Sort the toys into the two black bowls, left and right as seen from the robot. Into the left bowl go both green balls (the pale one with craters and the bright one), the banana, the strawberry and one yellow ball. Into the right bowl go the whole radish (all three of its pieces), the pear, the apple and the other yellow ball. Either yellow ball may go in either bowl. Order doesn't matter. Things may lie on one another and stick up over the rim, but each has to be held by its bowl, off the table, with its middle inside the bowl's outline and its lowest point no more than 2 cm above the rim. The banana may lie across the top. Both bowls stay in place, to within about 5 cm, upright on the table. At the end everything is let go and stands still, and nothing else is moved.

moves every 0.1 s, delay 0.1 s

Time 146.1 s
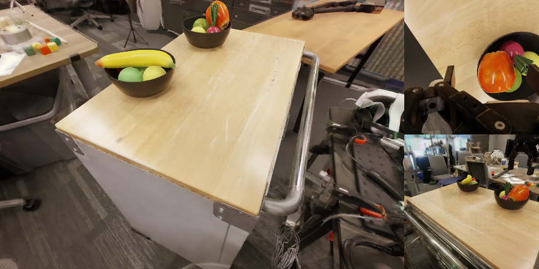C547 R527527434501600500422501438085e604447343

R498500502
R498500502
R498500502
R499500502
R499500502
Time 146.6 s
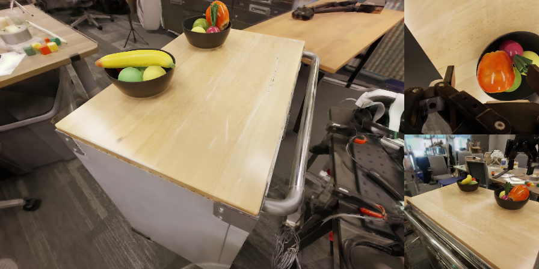C547 R527527434501600500421501438085e604447343

R499500503
R499500503
R499500502
R499500502
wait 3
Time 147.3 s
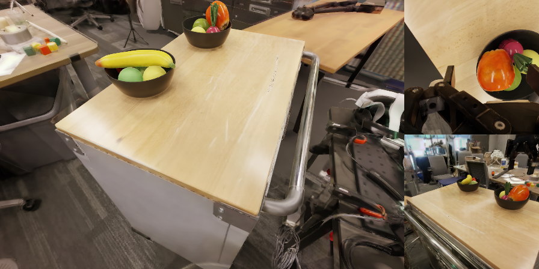C547 R526527435500600501421501438085e603447343

hold
hold
hold
hold
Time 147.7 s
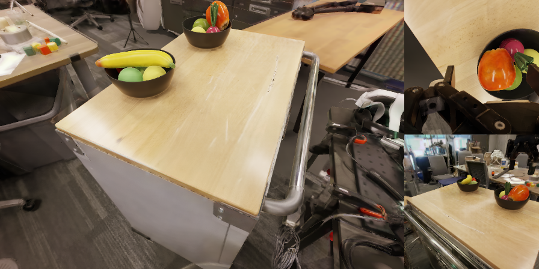C547 R526527435500600501421501438085e603447343

R501500498
R501500499
R502500499
R502500499
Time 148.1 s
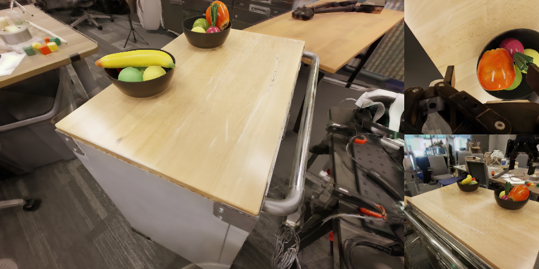C547 R526527435500600501421501438085e603447343

R501500499
R501500498
hold
hold
